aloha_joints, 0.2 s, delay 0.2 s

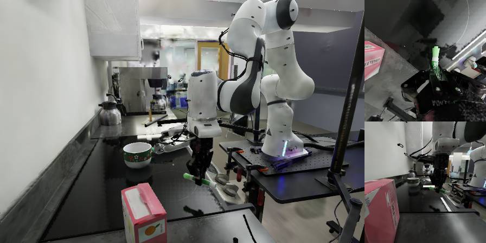R joints 14 20 14 -126 -7 147 -101, 491 264 69, 1 1 -100, -73 -69 -1, 18. Camera 669 810 418, -20 -95 -25, -98 21 0
[0.238, 0.353, 0.248, -2.205, -0.127, 2.561, -1.758, 0.20]

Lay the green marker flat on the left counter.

[0.478, 0.524, 0.221, -1.940, -0.172, 2.456, -1.337, 0.00]
